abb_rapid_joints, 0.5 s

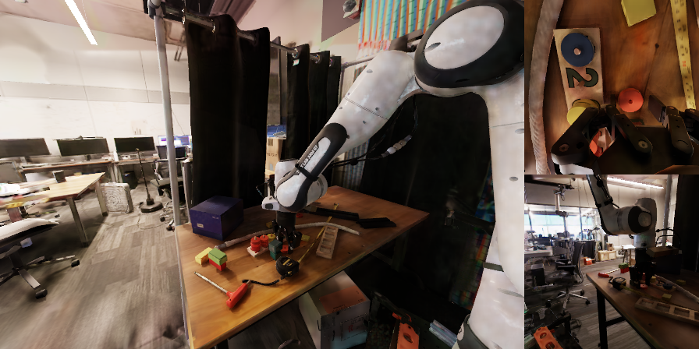R joints -4 12 5 -136 0 148 -81, 511 9 13, 0 1 -100, -99 16 0, 50. Camera 135 471 457, 71 -66 -24, -69 -72 -3
MoveAbsJ [-4.1,12.2,4.8,-136.0,-0.3,148.5,-80.7], vmax, fine, tool0;
g_MoveTo 49.5;

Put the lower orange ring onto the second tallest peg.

MoveAbsJ [-4.0,12.2,4.7,-136.0,-0.8,148.5,-80.2], vmax, fine, tool0;
g_MoveTo 5.6;
